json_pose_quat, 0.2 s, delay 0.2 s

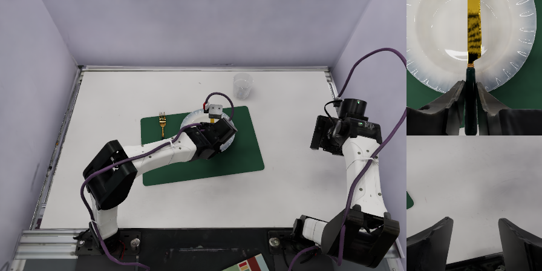R 255 -383 171, 46 -15 -87, -29 -96 1, 56. L 319 -20 93, 70 -6 -71, -8 -100 0, 12. Camera -166 6 953, 51 0 -86, 0 -100 0
{"right": {"position": [0.255, -0.383, 0.171], "rotation": [0.040, 0.958, -0.142, 0.248], "gripper": 0.056}, "left": {"position": [0.319, -0.020, 0.093], "rotation": [0.016, 0.924, -0.037, 0.380], "gripper": 0.012}}

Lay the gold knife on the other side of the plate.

{"right": {"rotation": [0.041, 0.957, -0.143, 0.248]}, "left": {"position": [0.331, -0.074, 0.097], "rotation": [0.004, 0.922, -0.027, 0.387], "gripper": 0.000}}
